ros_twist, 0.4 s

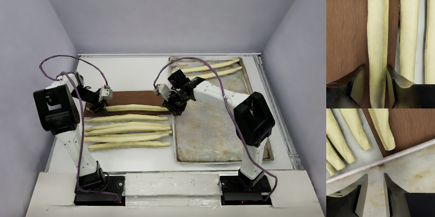R 328 -19 68, 13 40 -91, 93 -36 -2, 26. L 368 326 38, 6 -68 -74, -99 -10 2, 35. Camera -109 45 859, 50 -1 -87, -1 -100 1

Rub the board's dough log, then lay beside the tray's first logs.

right_twist: {linear: {x: -0.012, y: 0.001, z: 0.004}, angular: {x: -0.02, y: 0.00, z: -0.67}}
right_gripper: {position: 0.028}
left_twist: {linear: {x: 0.000, y: 0.000, z: 0.000}, angular: {x: 0.00, y: 0.00, z: 0.00}}
left_gripper: {position: 0.034}
